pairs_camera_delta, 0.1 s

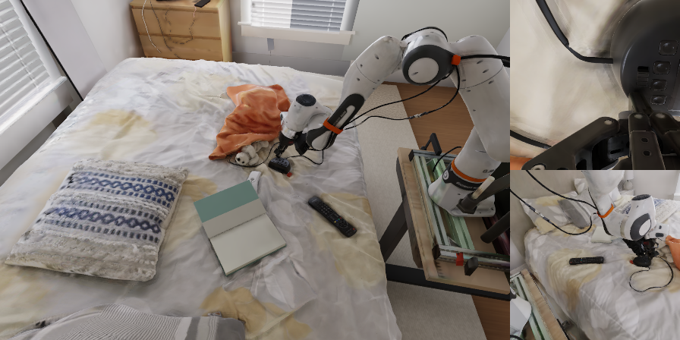R 108 -67 1313, -23 54 81, -57 61 -56, 0. Camera 962, 0 -67 -74

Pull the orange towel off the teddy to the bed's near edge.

position x=+13 y=+5 z=-6 rotation rx=-0.3 ry=+0.4 rz=-0.4 grip=+1
